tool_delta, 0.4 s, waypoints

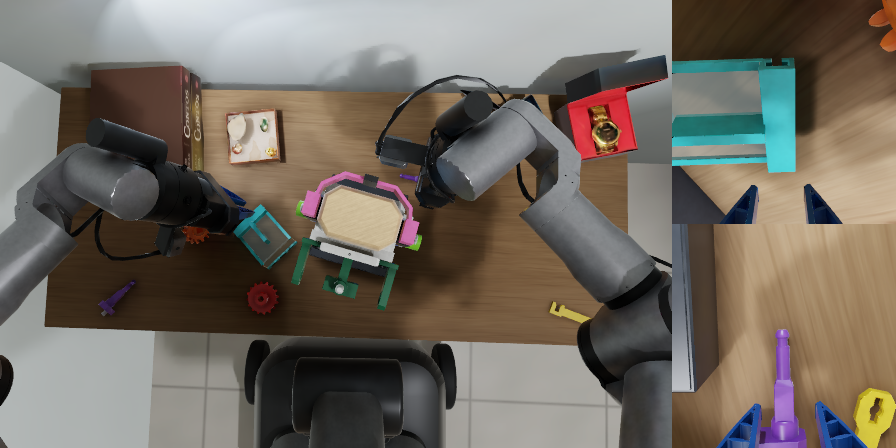R 131 822 135, -15 99 3, 25 0 97, 28. L -188 806 81, 40 91 -6, -65 33 69, 23. Camera 858, -4 100 6, 100 4 0

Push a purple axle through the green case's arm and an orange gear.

R499498518500500500501 L500500500500500500499
